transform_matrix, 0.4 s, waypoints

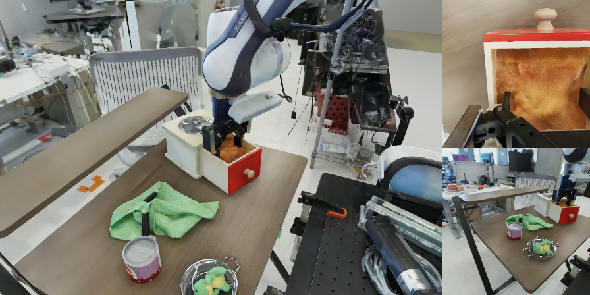R 577 -142 76, -1 0 -100, 33 95 0, 76. Camera 290 433 528, 39 -73 -56, -88 -47 0
matrix: -0.945 0.326 -0.009 0.577 0.326 0.945 0.003 -0.142 0.010 0.000 -1.000 0.076; gripper: 0.076

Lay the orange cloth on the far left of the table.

matrix: -0.945 0.327 -0.003 0.576 0.327 0.945 0.004 -0.141 0.004 0.003 -1.000 0.064
